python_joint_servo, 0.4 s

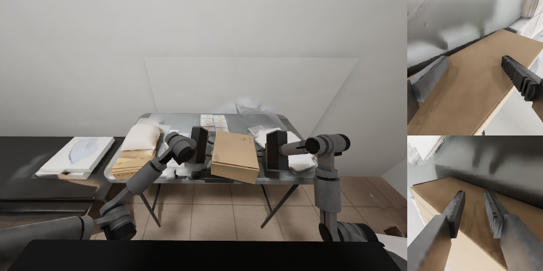R joints 135 -81 -94 -98 17 104 102, 616 -280 70, 61 13 -78, -79 8 -60, 21. L joints -121 -112 136 -81 0 74 -125, 652 -37 63, 53 -46 -71, 75 -12 65, 59. Torso joints 644. Base. Head 0 40. Camera 140 1 590, 76 0 -64, 1 -100 0
right.servo_j([2.362, -1.414, -1.641, -1.708, 0.300, 1.812, 1.777])
right.gripper.move(0.021)
left.servo_j([-2.118, -1.959, 2.369, -1.422, -0.007, 1.293, -2.188])
left.gripper.move(0.059)
torso.move(0.644)
base.move(0.000, 0.000, 0.000)
head.move(-0.001, 0.697)

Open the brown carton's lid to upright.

right.servo_j([2.447, -1.458, -1.729, -1.671, 0.169, 1.904, 1.834])
right.gripper.move(0.009)
left.servo_j([-2.121, -1.960, 2.369, -1.423, -0.008, 1.296, -2.188])
left.gripper.move(0.058)
head.move(0.000, 0.696)
